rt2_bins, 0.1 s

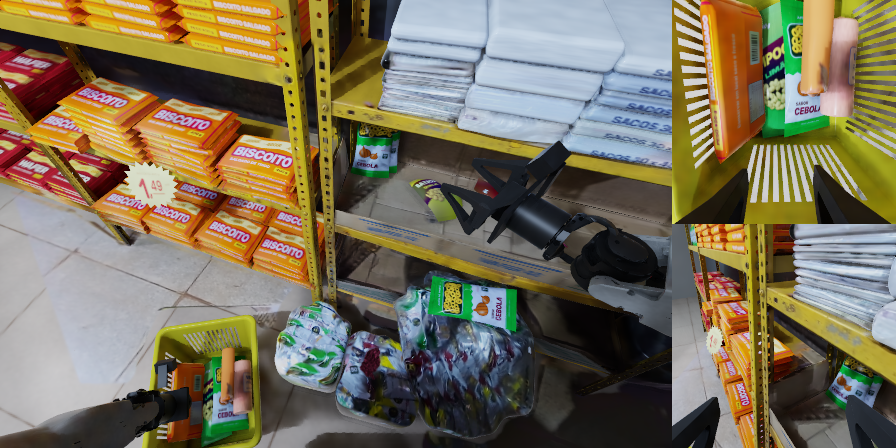R 522 -135 882, 74 67 -3, 67 -74 0, 75. L 301 449 295, 22 0 -97, 18 -98 4, 39. Base. Camera 164 59 1242, 60 0 -80, 0 -100 0

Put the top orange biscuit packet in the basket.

0 128 128 128 128 128 128 39 127 128 128 128 128 128 142 128 128 128
